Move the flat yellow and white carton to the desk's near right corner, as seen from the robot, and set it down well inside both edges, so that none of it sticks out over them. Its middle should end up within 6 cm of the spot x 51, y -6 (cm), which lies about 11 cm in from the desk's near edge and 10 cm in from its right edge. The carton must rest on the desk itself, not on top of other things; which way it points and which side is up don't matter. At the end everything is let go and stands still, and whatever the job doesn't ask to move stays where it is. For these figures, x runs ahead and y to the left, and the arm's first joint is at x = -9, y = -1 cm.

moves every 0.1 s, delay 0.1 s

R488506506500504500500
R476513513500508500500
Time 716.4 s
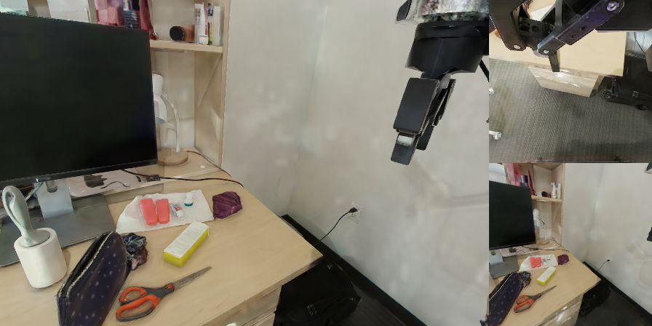C525 R563533331503600496429499430083e647451254

R458523522501514500500
R444530529500519500500
R431537535500523500500
R425542540499525500500
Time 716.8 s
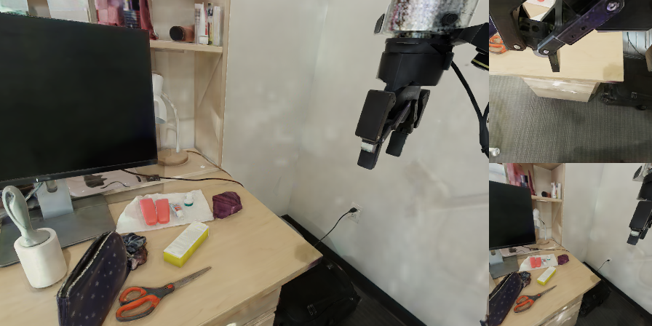C525 R551540337501600498419500442083e638448261

R422545543499526499500
R421547544499527499500
R420549544499527500500
R421550544499527500500
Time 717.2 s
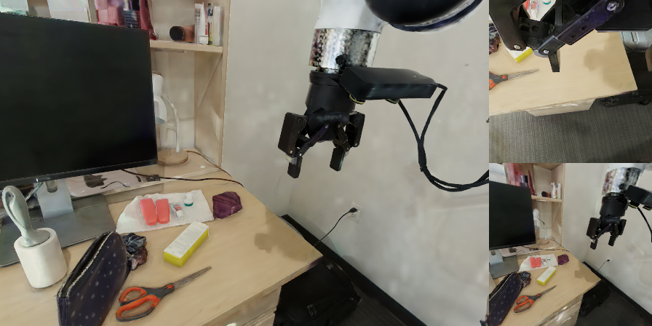C525 R530554348501600498407500464083e619448278

R423553544500527500500
R425554545500527499500
R426557544501527499500
R426559543501527499500
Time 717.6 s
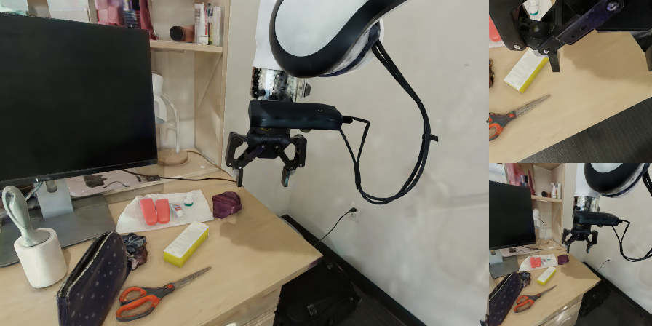C525 R511569360500600497400499490083e599456294

R428563541502527499500
R430566541502526499500
R435568539503525498500
R439568538503525498500
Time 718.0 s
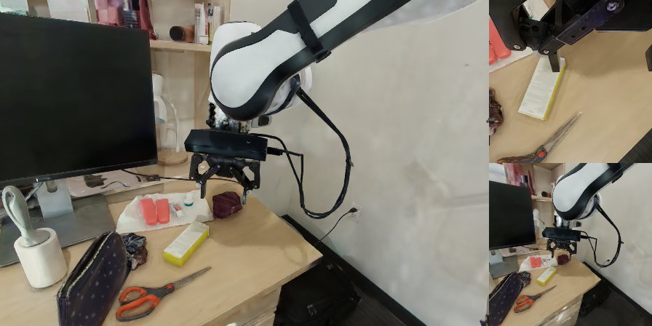C525 R492587369499600497401500517083e583471307

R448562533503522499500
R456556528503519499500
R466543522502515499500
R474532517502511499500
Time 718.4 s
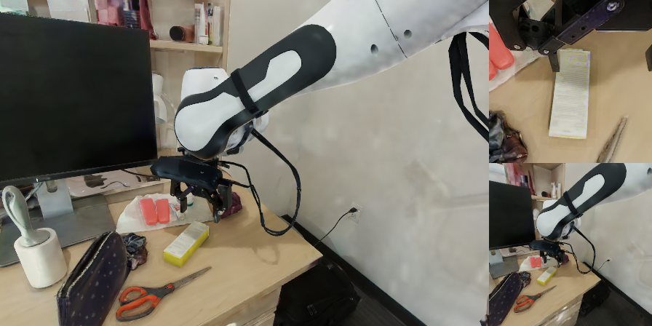C525 R480604376500600499407500536083e571487313

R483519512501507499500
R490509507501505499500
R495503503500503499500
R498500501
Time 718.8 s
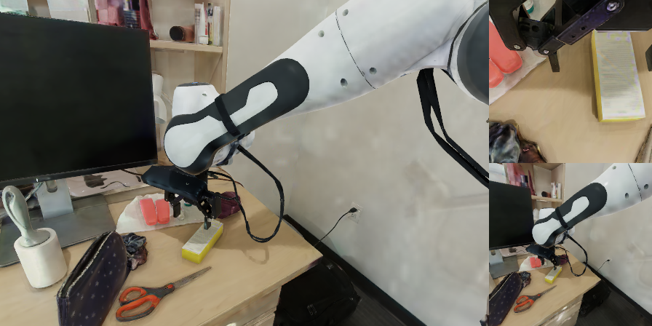C525 R476608379499600500408499540083e567495315

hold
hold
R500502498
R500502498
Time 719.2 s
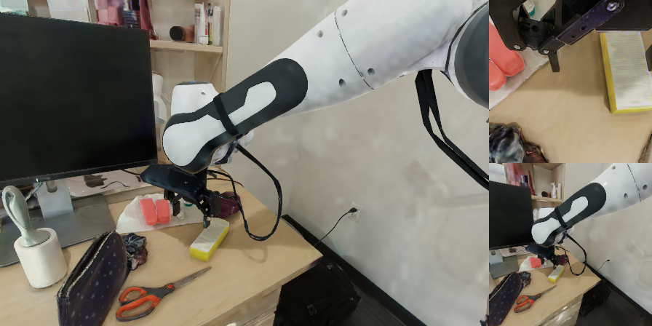C525 R476608380500600500409500541083e567495315

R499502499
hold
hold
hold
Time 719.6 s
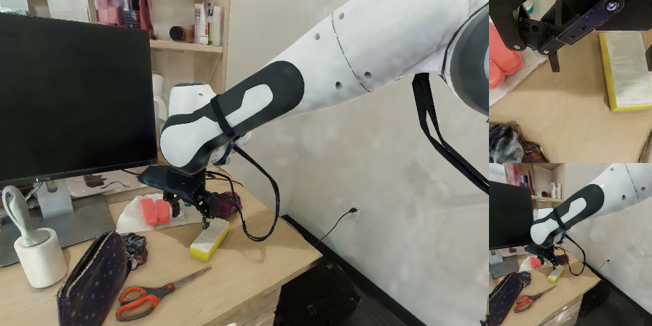C525 R476609379500600500409500542083e566496315

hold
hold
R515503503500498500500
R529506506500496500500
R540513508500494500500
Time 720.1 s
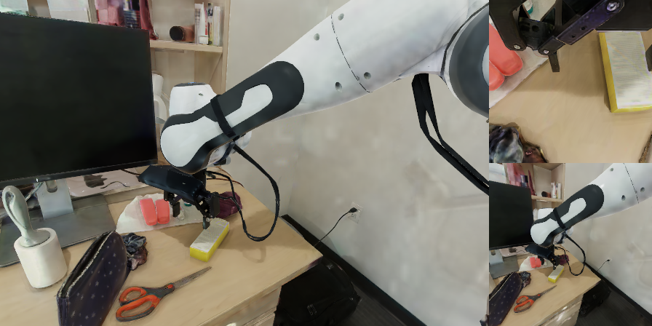C525 R478610380501600500409501542083e567496315

R542515507500493501500
R536511504500494502500
R524511500501495502500
R514511496501495503500
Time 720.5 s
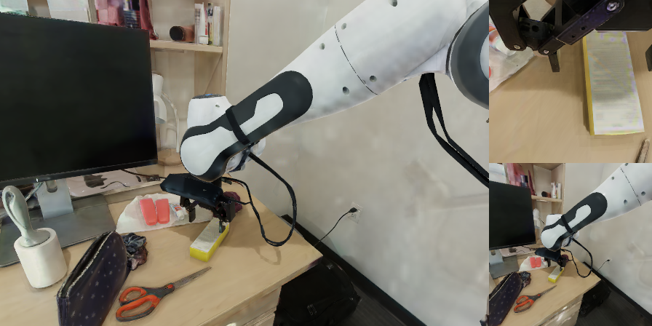C525 R488616384503600499408503539083e569495317

R507512494501496503500
R504512495501496503500
R502511496501497503500
R501511497501497503500
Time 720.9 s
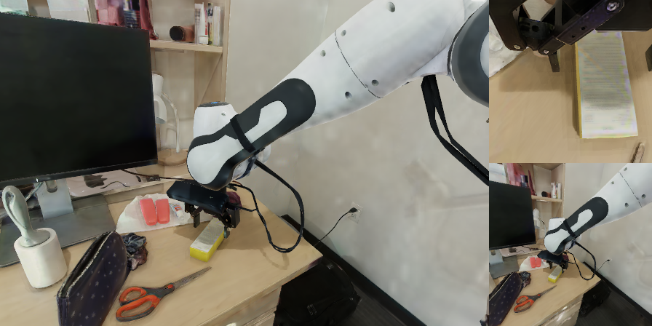C525 R489619383503600499408503538083e569495317

R500511498501497503500
R499511498501497503500
R499511498501497503500
R499509499501497503500
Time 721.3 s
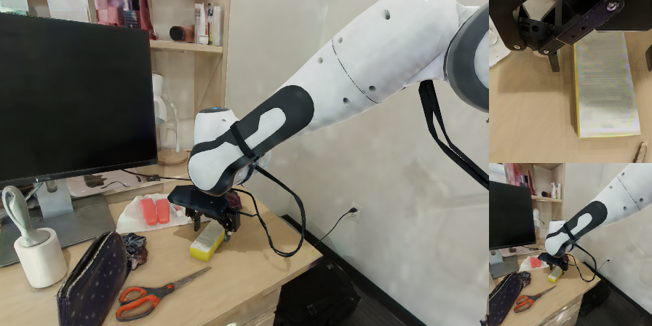C525 R490622382503600499408503538083e569496318

R498506499501497503500
R498503499501497503500
R498502500501497503500
R497501500501497503500
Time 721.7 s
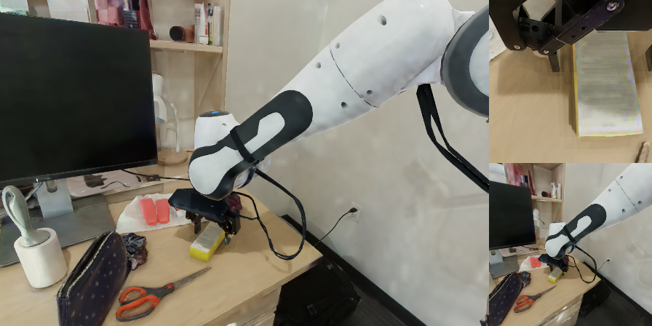C525 R490623382503600499408503538083e568497318

R497501500501497503500
R499501499501497502500
R500501498
R501500498
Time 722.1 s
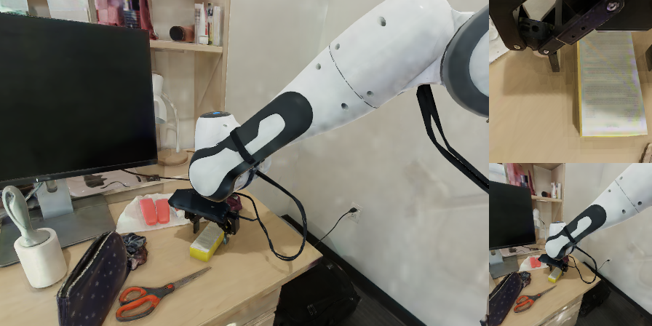C525 R489624383501600501407500536083e568497318

R502499498
R502498499
R502497500
R502497500
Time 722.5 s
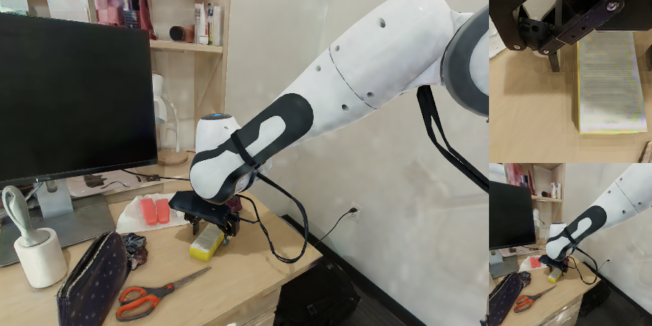C525 R489624382500600500406500535083e569497318

R501497500
R501497499
R501498499
hold
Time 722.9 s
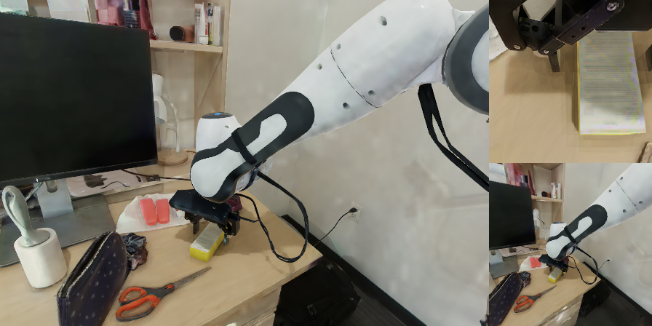C525 R489624382500600500406500535083e569496318

hold
hold
hold
hold
R501500501500500500460
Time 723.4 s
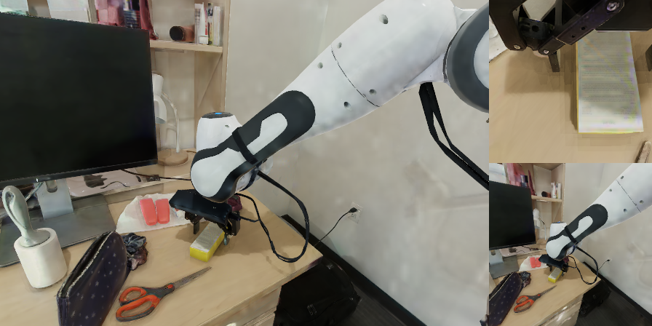C525 R489623382500600500406500535083e569496318

R501500501500500500460
R501500501500500500460
R501500500500500500460
R500500500500500500460
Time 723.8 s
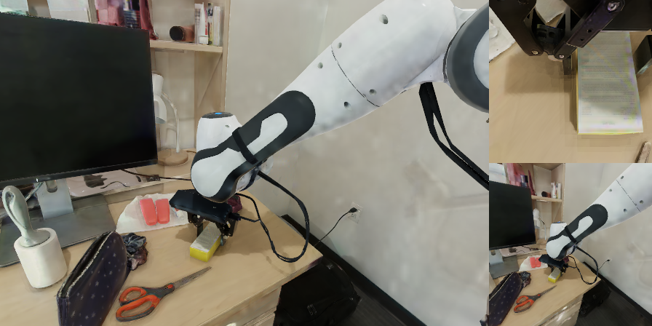C525 R489623382500600500406500535053e569496318

R500500500500500500460
R500501500500500500460
R500501500500500500460
R500501500500500500460
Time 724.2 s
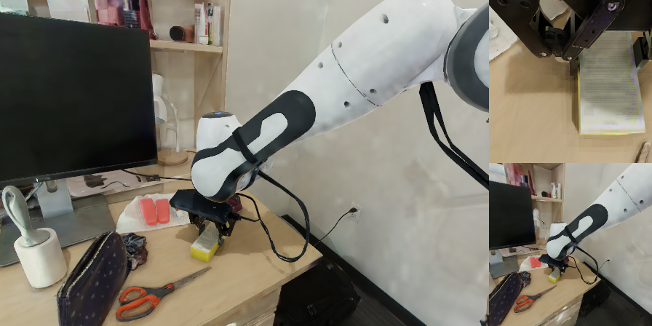C525 R489623382500600500406500535051e569495318

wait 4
R500493500
R501485500
R508472500
R516461501
R536461501
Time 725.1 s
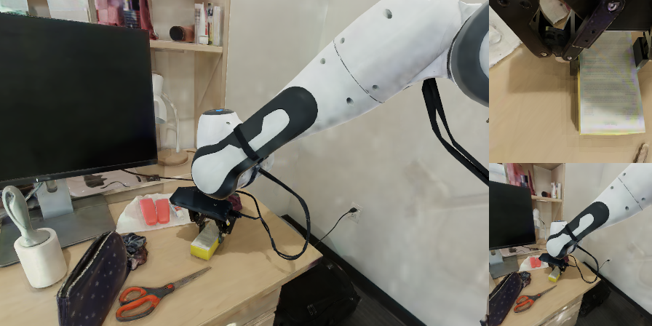C525 R490619383499600501407499536050e571492317

R554465501
R568477500
R573487500
R572499500
